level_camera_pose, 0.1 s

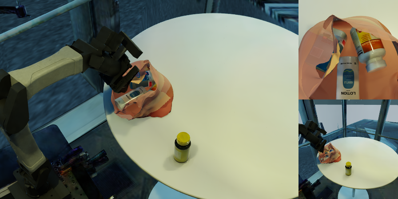R -93 950 881, 44 78 45, 59 13 -80, 61. Camera 1093, 1 76 65, 100 -1 0
R477737470544578545559513420061

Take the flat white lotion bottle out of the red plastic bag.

R475745470539582542558513420061
